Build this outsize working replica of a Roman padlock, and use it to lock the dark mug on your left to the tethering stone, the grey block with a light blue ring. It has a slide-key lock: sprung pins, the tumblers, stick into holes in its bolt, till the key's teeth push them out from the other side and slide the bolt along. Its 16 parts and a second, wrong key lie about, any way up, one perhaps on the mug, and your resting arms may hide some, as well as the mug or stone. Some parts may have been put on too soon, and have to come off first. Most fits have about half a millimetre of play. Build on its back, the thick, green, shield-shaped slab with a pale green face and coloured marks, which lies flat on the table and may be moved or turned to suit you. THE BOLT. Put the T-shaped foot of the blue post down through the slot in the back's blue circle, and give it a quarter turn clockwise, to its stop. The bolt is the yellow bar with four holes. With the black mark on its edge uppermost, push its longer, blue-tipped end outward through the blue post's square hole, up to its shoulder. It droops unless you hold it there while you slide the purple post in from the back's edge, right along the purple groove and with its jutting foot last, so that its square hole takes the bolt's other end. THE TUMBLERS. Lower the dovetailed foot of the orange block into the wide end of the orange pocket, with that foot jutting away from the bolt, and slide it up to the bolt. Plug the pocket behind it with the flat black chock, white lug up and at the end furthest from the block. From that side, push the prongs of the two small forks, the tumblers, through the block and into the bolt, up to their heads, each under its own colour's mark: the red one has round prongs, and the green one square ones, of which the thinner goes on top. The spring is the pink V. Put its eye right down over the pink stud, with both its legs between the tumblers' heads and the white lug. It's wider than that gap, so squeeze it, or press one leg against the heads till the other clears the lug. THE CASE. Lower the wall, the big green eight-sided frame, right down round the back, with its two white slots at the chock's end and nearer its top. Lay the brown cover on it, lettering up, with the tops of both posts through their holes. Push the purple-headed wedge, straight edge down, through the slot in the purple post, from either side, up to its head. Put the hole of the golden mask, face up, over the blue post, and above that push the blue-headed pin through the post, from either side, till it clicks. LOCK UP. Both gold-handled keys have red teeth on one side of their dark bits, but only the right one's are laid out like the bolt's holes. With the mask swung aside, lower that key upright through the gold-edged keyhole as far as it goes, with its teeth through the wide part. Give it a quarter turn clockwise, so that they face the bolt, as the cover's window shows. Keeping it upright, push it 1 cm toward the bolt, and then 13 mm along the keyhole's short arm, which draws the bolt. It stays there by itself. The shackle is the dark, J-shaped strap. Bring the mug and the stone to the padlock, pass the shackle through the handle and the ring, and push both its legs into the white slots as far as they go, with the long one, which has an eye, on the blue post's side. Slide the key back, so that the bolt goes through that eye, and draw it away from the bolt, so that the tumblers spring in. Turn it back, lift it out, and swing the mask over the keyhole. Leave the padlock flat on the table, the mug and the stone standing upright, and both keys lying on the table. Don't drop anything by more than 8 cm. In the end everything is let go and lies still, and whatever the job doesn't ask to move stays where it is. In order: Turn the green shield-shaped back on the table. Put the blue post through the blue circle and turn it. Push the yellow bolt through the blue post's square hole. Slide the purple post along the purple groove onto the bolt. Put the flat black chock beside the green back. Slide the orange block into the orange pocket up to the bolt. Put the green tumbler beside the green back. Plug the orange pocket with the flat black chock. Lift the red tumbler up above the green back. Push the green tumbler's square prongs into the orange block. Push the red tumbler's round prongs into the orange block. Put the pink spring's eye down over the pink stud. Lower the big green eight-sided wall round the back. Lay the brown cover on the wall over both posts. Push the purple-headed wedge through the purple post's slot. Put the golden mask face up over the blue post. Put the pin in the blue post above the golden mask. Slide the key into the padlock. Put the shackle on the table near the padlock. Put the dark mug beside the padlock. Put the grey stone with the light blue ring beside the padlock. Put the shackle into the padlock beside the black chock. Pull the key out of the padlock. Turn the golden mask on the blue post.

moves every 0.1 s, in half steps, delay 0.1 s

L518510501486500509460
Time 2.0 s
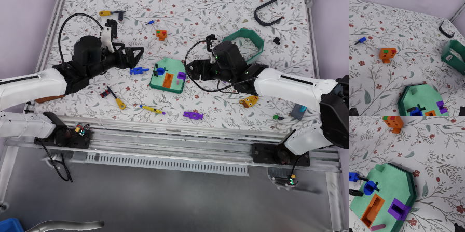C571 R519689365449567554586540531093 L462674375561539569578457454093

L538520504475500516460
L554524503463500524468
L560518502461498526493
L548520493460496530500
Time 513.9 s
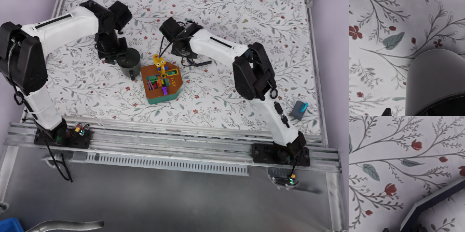C571 R512713397512587548598498478028 L444697373500600501597499523032

R536406496
R555402485504504504500 L500486500
R571410478506506504500 L498474500
R588422465506508502500 L498460500
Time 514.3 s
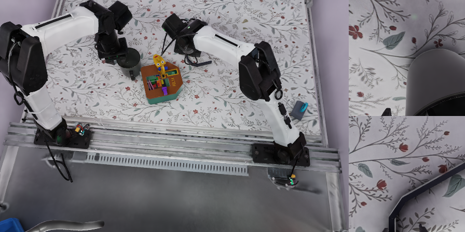C571 R518706393515588546597496477028 L443697372500600500597500523032

R559430484508506506500 L502462506
R555434489512508507511 L511444511506502498500
R557442487514508507511 L515434511508502498500
R578450469512510505508 L519420511508504498500
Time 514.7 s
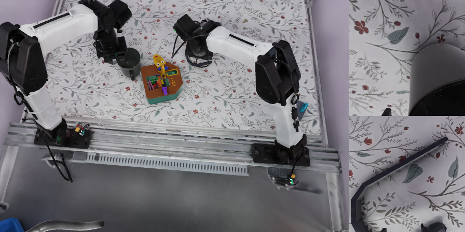C571 R527703387516588545597495475038 L443692373499600500597501523032

R561446484514508507500 L514436507508504498500
R560438492517510509500 L529448510510506499500
R560442490519510509500 L545460513512510499500
R579452473514512505500 L564458524516514499500
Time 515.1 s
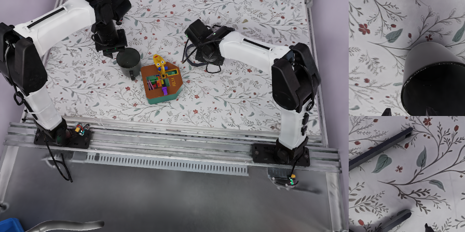C571 R536700381517588545596496473039 L446684373501600502598499522032

R563454484514510503500 L551474523514512501500
R561450488516512505500 L550494527512510505500
R565452486516512505500 L550504529514510507500
R584460469514512501500 L566500538518512505500
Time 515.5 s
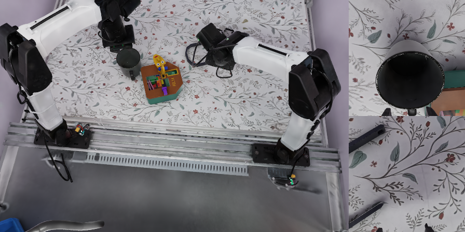C571 R545698375518587545595497470039 L454681375502600507599497516032

R569456482514510501500 L554498533518510503500
R565454484516510503500 L556496537520510503500
R567458482514510501500 L559496541522510503500
R586466467512512499500 L575496550524514501500
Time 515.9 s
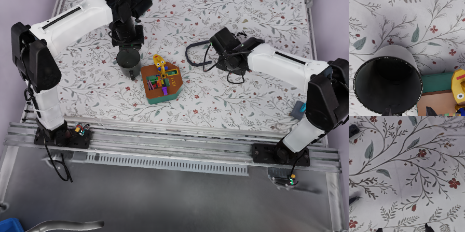C571 R554695369519587546594498466039 L462681378501599513599497510032

R569464480512510499500 L563500540520512501500
R569462478512510499500 L562502538520512501500
R573466474512508497500 L563502540522512501500
R590472461508510496500 L577500546526516500500
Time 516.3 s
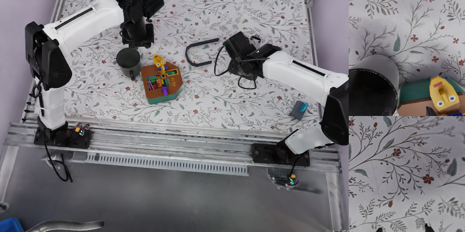C571 R564693364520586547592500461039 L470681381502598518600497505032

R572472472508506496500 L564500538522514501500
R570470472508506494500 L566506536522514501500
R572478464506504492500 L566508538524514501500
R589482451504506492500 L577510542526516500500
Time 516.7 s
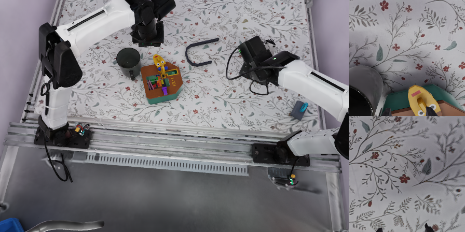C571 R573690359521585549590502457039 L478683384503597524600497500032

R574478462504506492500 L566508536524514499500
R572476464504504492500 L568516532522514499500
R574482460502504492500 L566518530524514499500
R589488447500506492500 L578522535526516498500
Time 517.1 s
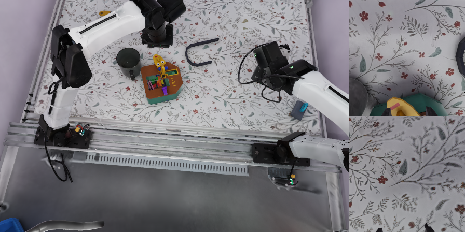C571 R583688353524583550589502454039 L486686386504596529600497494032

R572488456500504492500 L566518530522514499500
R564488456 L568522526522514499500
R563494452496498494500 L564524524522512499500
R579496441496502494500 L570528526526512496500
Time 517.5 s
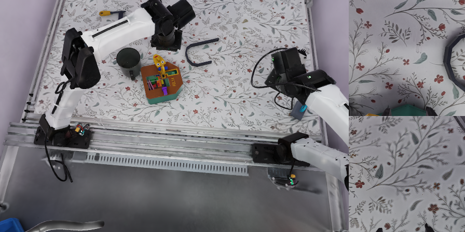C571 R594686348528582550586502449039 L493691387505594533599499489032

R559494452 L562522524522510497500
R553500453496496496500 L559522523522510497500
R553510449492494496500 L555520523520510497500
R565514440492496496500 L558518525522508497500
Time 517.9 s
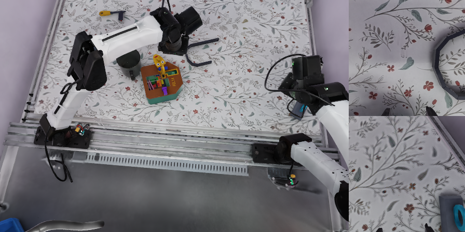C571 R604684341530582549584502445039 L499696387506593537599499485032

R545508453494494496500 L551512523520508497500
R528512460494488498500 L547510519518508497500
R518518465494484498500 L543508519518508497500
R520524463494488500500 L541504522518506497500
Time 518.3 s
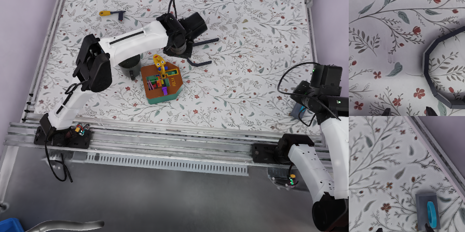C571 R611685334532582548583501444039 L503699387507592539598500482032

R520518465496490498500 L541506522518506497500
R509508479498486498500 L535504518516506497500
R505510484498486500500 L529500516514506497500
R503510486498488500500 L525494517514504497500
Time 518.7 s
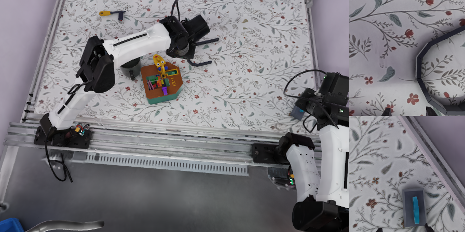C571 R615687329532582548583500444039 L506701388508591541598500481032

R505512486498490500500 L521494517512504497500
R503510486498490500500 L521494517512504497500
R505508488500492500500 L521494517512504497500
R505508486500492500500 L521496515512502497500
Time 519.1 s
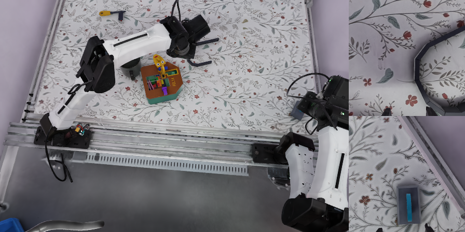C571 R617688327532582547583500444039 L506700389509590543598499481032

R502508492500492500500 L515498509508502498500
R498506496500490500500 L508498504
R496502500502490500500
R496502500502492500500
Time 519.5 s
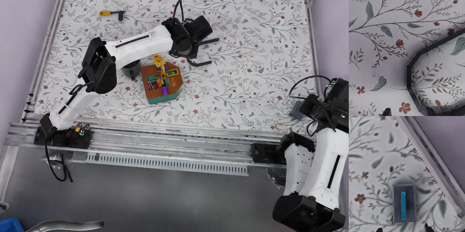C571 R617689326531583547584500445039 L509700390510588546598499479032

hold
R496502500
hold
hold
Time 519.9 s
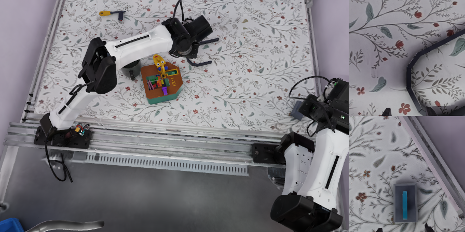C571 R617689326530582548585500447039 L509700390510588546598499479032

hold
hold
hold
R504510504 L498510508
